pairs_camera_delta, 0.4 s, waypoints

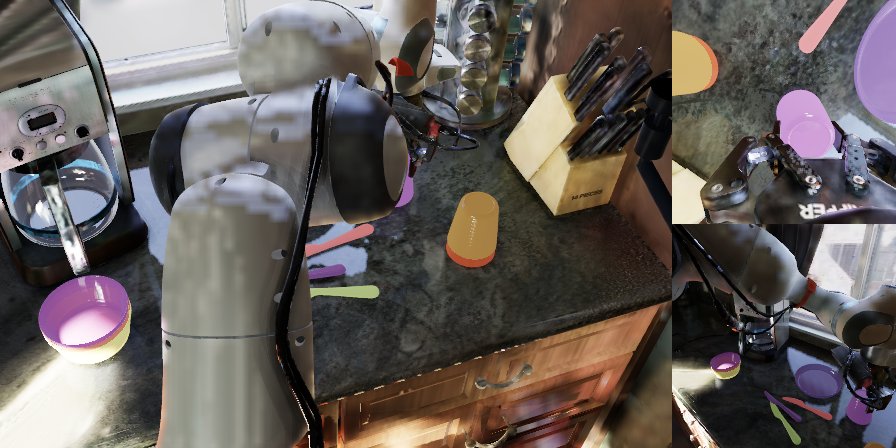R 94 -96 1203, 0 69 72, -92 -29 28, 63. Camera 860, 0 -69 -72

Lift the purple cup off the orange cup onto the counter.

position x=+0 y=+0 z=+0 rotation rx=+0.0 ry=-0.2 rz=-0.2 grip=+25
